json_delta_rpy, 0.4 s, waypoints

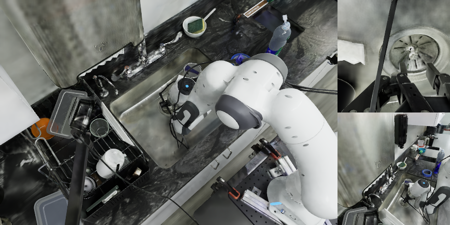R 632 33 34, 33 -9 -94, 26 97 0, 31. Camera 146 469 1209, 34 -30 -89, -65 -76 1

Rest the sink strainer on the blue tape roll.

{"arm": {"position": {"x": 3.9, "y": 2.4, "z": -23.2}, "rotation": {"roll": 0.1, "pitch": 0.2, "yaw": 0.1}}}
